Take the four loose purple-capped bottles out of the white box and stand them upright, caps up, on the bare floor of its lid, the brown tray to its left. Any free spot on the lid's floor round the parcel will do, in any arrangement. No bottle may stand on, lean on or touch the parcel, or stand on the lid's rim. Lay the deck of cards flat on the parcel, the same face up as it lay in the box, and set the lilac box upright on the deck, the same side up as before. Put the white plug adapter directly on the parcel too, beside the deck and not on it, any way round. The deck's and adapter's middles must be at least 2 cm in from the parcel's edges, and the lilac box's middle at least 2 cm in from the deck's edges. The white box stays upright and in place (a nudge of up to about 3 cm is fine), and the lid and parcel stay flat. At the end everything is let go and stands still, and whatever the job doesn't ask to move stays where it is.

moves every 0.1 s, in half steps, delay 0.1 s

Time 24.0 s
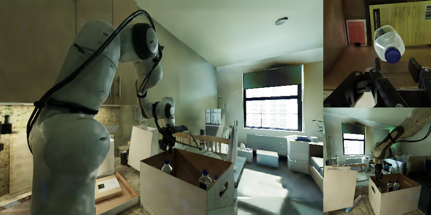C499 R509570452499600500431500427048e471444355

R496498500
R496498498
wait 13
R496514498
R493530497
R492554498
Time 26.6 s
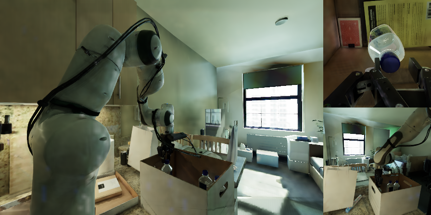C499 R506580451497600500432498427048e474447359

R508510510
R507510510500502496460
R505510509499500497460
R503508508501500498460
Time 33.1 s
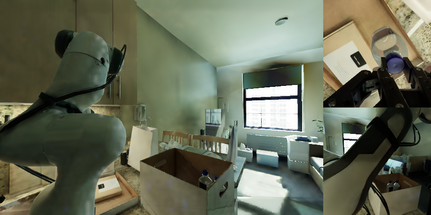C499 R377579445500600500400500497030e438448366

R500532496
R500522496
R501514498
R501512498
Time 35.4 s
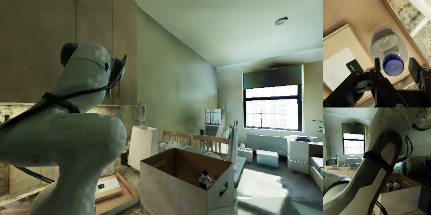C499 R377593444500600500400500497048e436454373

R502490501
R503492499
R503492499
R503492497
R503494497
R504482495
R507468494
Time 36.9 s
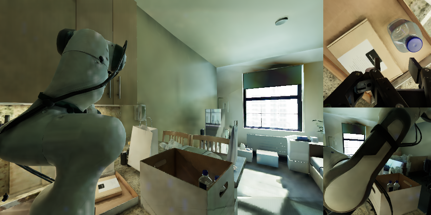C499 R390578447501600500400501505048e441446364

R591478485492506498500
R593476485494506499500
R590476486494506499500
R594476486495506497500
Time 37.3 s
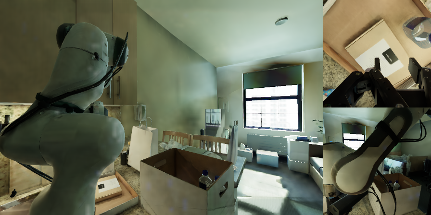C499 R403575447502600498401502511048e444443359

R594476486495506497500
R592476487494506499500
R592476487494506499500
R594476488494508499500
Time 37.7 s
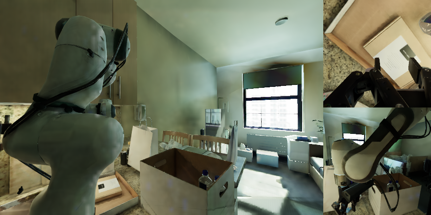C499 R417572448503600497401503517048e446441355

R589478488494506499500
R590478486494506499500
R590478486496506500500
R587478487496506500500
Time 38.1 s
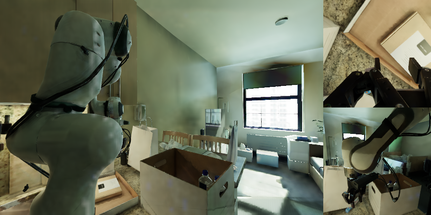C499 R430569448504600496403505522048e448439352

R587478487496506500500
R588478485496508500500
R585478486497506501500
R586480485497506501500
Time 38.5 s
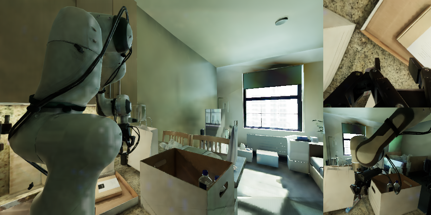C499 R444566448505600495404506528048e450438349

R588482485497506501500
R586482485497506503500
R586484485497506503500
R588486485497506503500
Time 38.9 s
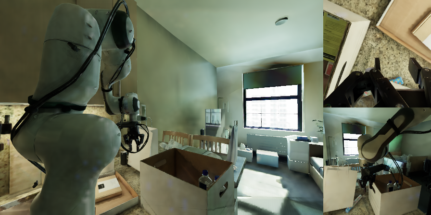C499 R460562447506600495406507534048e452437347

R583486487499506502500
R585488488499506502500
R586490489499506502500
R586492491501506503500
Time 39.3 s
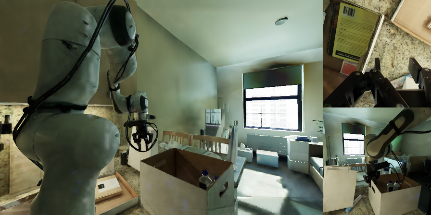C499 R474561446506600496408507540048e454437345

R587494492501506503500
R588496494504506502500
R587496498504506502500
R589500499506506501500
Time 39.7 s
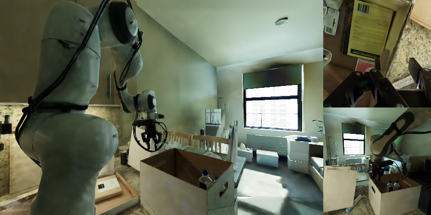C499 R488559443507600496411508545048e456437344

R590504500506506501500
R590508502506506501500
R592512501506506501500
R593516503508504502500
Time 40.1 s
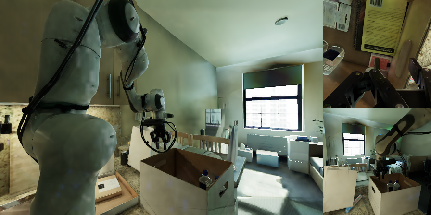C499 R501558441508600499414507551048e459437344

R592520505508504502500
R595526504508504502500
R595528504508506502500
R592530505508506502500
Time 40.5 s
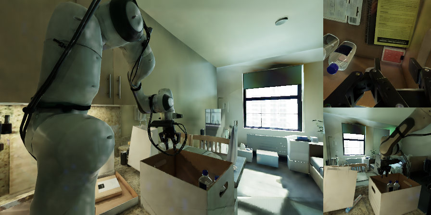C499 R515559439509600502417506556048e462437344

R593530503508506502500
R595532504509506500500
R593532503509504500500
R596534502509504500500
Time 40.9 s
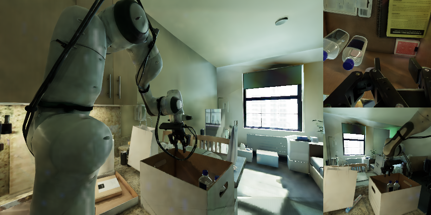C499 R527561437510599505420505560048e465438345

R596534502509506500500
R596534502509506500500
R596540502509506500500
R595546504509504500500
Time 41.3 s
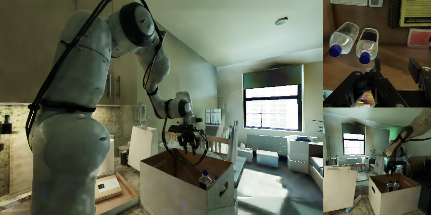C499 R541563435512599509424504565048e470440347

R588548505509504500500
R569542508507500499500
R551546513
R539548516504498502500
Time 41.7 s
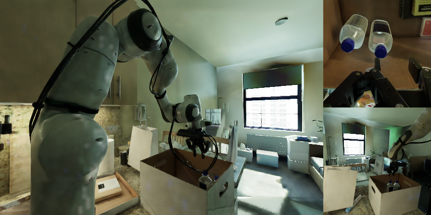C499 R554568433514598513427502569048e476444350

R532550517
R530548516
R529544513502496501500
R527540513
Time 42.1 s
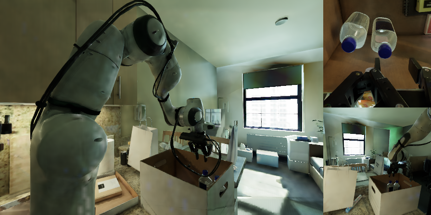C499 R557572433514598514428501570048e480446352

R525536512
R525534512503496499500
R524534509
R523532508
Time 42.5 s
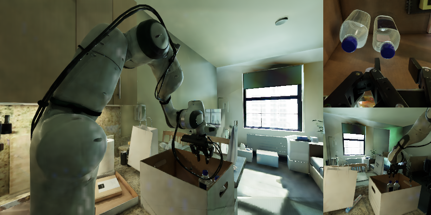C499 R559575434515598514429501570048e482448353

R518528508
R516524509
R514520509
R512520508
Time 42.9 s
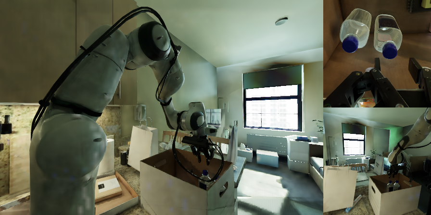C499 R560576434515598515429501570048e483449354

R510518507
R508514506
R505506504
hold
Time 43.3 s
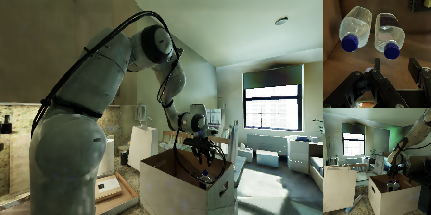C499 R562579435515598515427500569048e484450355

R497496501
R496496500
R494496499
R495498497
R495498497
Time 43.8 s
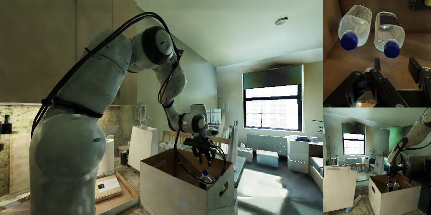C499 R562579435515598515427500568048e485451356

R497498497
R497498497
R497498497
R497498497
R497498497
R497498497
R497498497
R497498497
R497498497
R495498496
R497498497
R496498498
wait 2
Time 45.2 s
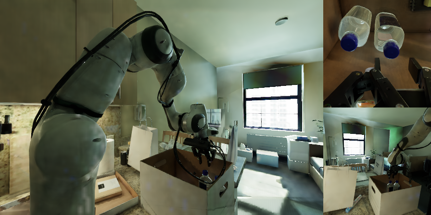C499 R562579435515598515427500568048e485450355

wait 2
R501518503
R500534504
R505558509
R510578516
R514576517
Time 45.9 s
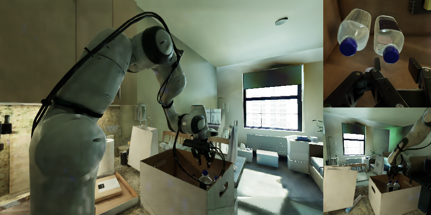C499 R561582434514598515427500568048e485451356

R517566521
R519542522
R519524522
R519512522
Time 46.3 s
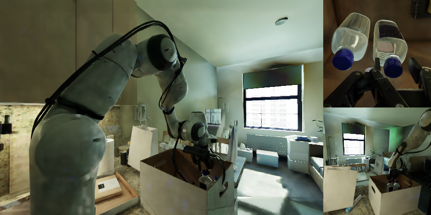C499 R560590434513598514427500568048e488455359

R518510519
R516510518
R514512517
R513512515501500498460
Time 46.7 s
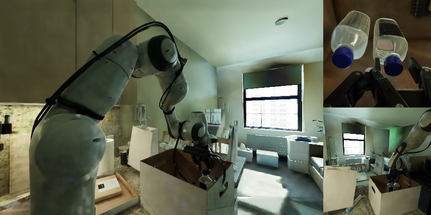C499 R561590435514598515427500568048e489455359

R510512511501500498460
R506508507500500500460
R503502503500500500466
R500502500500500500470
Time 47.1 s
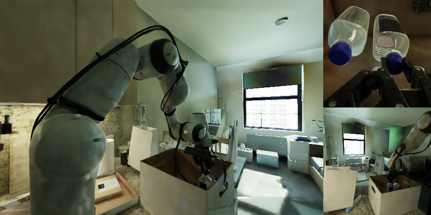C499 R563591437514598516427500568030e490457360

R498502499498500499470
R499502497498500499470
hold
hold
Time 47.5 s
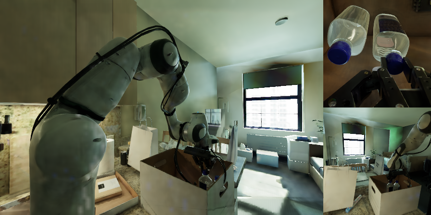C499 R563591437514598516427500568030e490457360

hold
hold
R494488495
R486474491
R475454488497502503490
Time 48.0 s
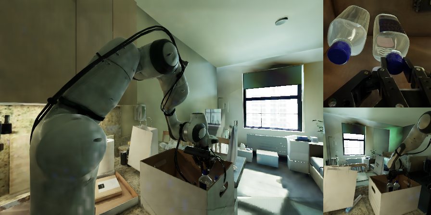C499 R563591437515598515427500568030e489457360

R463436485
R445410481489502504490
R430390475487504505490
R412374471480506506490
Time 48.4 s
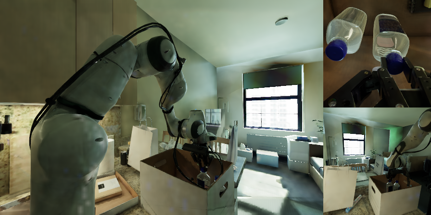C499 R560587438514598514428500569030e487455360

R398366468477508507490
R388364471472508507490
R384364471469510505490
R384366475469510505490
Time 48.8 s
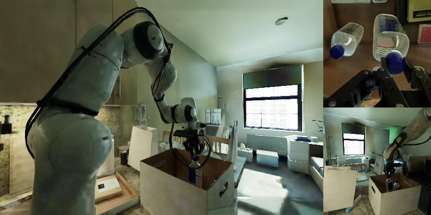C499 R546569437511599500430507571030e476446355

R388366479467510505490
R391366487470510504490
R396368492471510502490
R394372495471510502490
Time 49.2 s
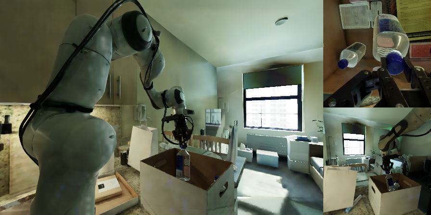C499 R529551436508598483434518573030e467441351

R392376496469510501490
R387384497470510499490
R385390496471510500490
R391410492476508500490
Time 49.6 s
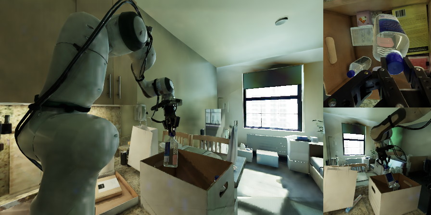C499 R515536436507595470438528573030e463440351

R400428492478508501490
R413444489482508501490
R413460489484508501490
R408472489487508500490
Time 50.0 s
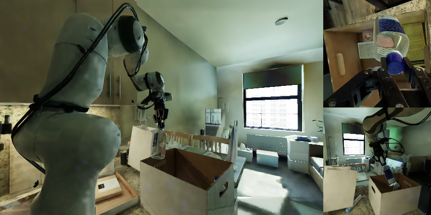C499 R498525436507590458442538572030e459440353

R407478488488506501490
R400492487491506500490
R396500483495508502490
R397508479497508503490
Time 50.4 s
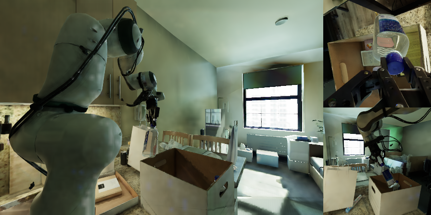C499 R486523435509588453446544572030e457440353

R398520473499508502490
R400526469503508499490
R405528467507508499490
R405534467512508497490
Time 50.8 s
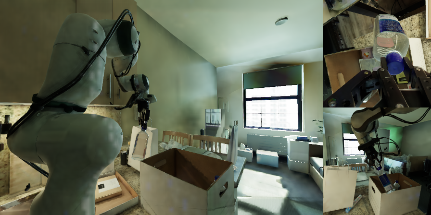C499 R473528435509587452451546574030e454440353

R406538465517508497490
R411538464519508498490
R413542460521508497490
R415546459524508496490
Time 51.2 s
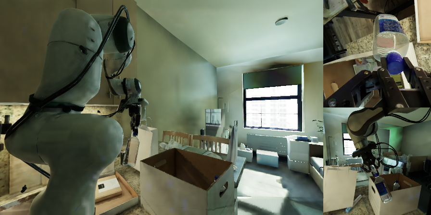C499 R461535434511590457456543579030e451438350

R420544459524508496490
R421546457526508496490
R422548455528508495490
R426546455528508495490
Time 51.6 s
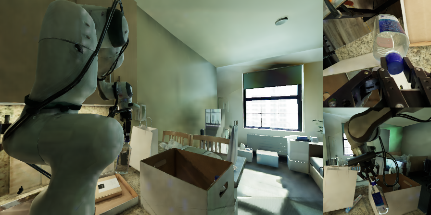C499 R450544432514593467461536585030e447436344

R425548452530508496490
R427548453533508495490
R431546453533508495490
R438550452533508495490
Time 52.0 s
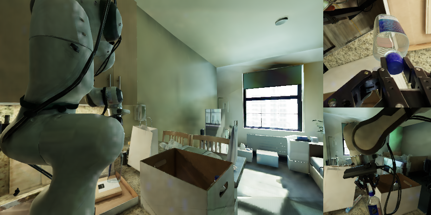C499 R438554430516597480465524591030e444434338

R444554454534508494490
R454552457532506493490
R461560460528504493490
R470566464525504494490
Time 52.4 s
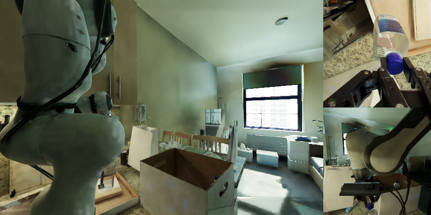C499 R427564426518598495469510595030e442434333

R477568469522504495490
R487576476514502498490
R492576483509502500490
R500572491
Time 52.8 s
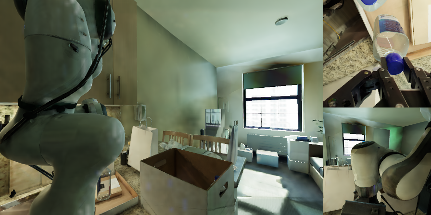C499 R423574423521598505471501596030e441434335

R503564495
R503542497
R503532499
R504524502
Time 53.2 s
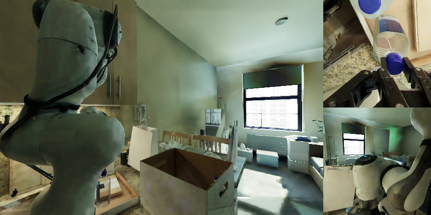C499 R423584421520598505471501596030e442436344

R505520504
R505518504
R505518504
R504512506
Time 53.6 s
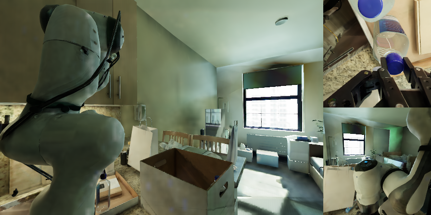C499 R423588421521598506472501596030e443437347

R504512506
R504512506
R503508503
R503504503
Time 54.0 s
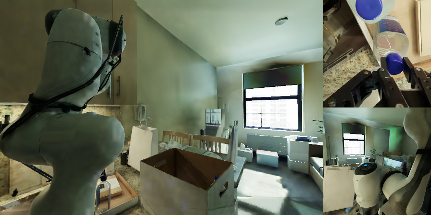C499 R423590421521598506472501596030e444438350

R503502503
R503498503
hold
hold
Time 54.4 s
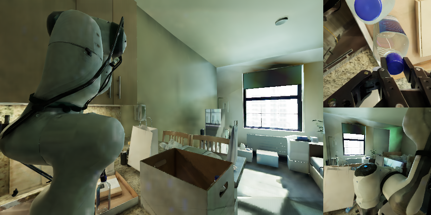C499 R423591421520598506472500596030e444439351

hold
hold
hold
hold
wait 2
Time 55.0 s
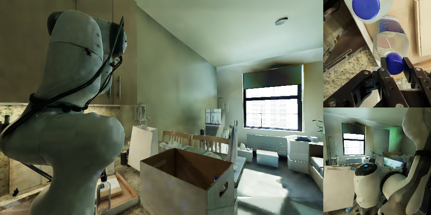C499 R423591422520598506472500596030e444439351

hold
hold
hold
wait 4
R501498498500498500518
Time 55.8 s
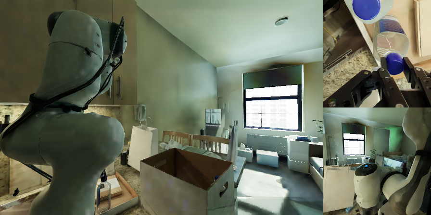C499 R423591422520598506472500596030e444439351

R503498499500498500518
R503498499500500500518
R503498499500500500511
hold
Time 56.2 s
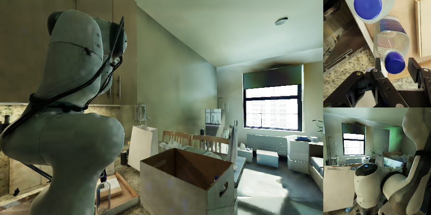C499 R423591422520598506471500596047e444439351

hold
hold
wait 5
R500486500
R502470501
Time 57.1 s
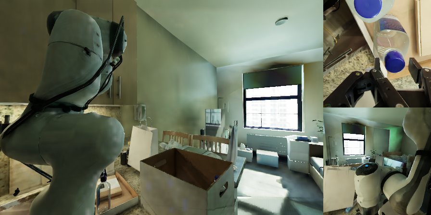C499 R423591422520598506471500596048e444438350

R512450503496502498500
R522436506495504496500
R546426510492506490500
R565422517489508486500
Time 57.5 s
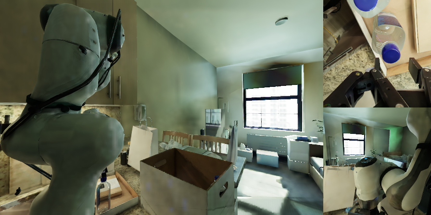C499 R425585423519598505472501596048e444437346

R577430524485508484500
R581438529483510485500
R574452530484510488500
R574460530483510490500
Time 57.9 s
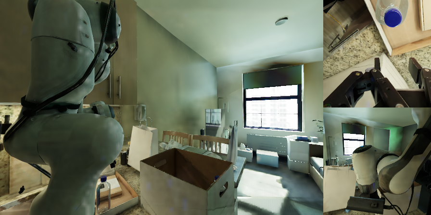C499 R435575425526597500476506597048e443435339

R577462529483510490500
R573464527484510491500
R576466526485510489500
R580466528487510490500
